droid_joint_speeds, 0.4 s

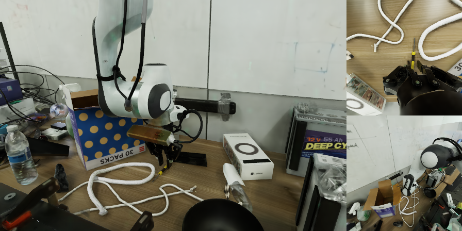R joints 7 49 -2 -120 -2 175 9, 545 53 29, 6 0 -100, 2 100 0, 26. Camera 5 -261 448, 83 42 -36, 45 -89 -3

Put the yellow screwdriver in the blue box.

[0.00, 0.07, 0.00, 0.05, 0.00, 0.02, 0.00, 0.69]
